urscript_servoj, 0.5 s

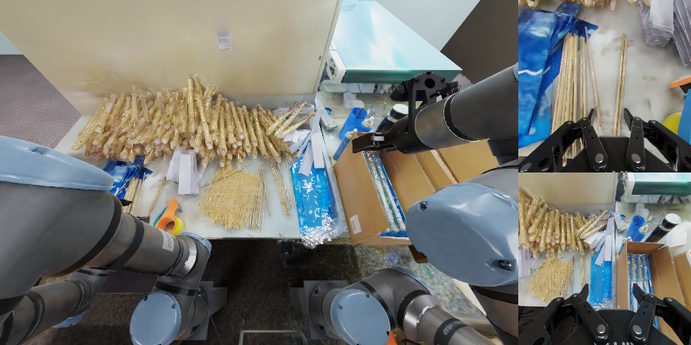R joints -71 -53 -113 -77 82 16, 375 -301 411, 46 1 -89, 2 -100 0, 88. L joints -13 -95 -149 -18 66 73, 315 521 11, 43 2 -90, 3 -100 0, 62. Camera 77 -3 761, 54 0 -84, -1 -100 0
servoj([-1.2407, -0.9335, -1.9700, -1.3471, 1.4352, 0.2712]) # right
rq_move(0) # right
servoj([-0.2328, -1.6612, -2.6087, -0.3169, 1.1495, 1.2719]) # left
rq_move(74) # left

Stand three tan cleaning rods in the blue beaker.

servoj([-0.2370, -1.6434, -2.6015, -0.3438, 1.1550, 1.2679]) # left
rq_move(137) # left
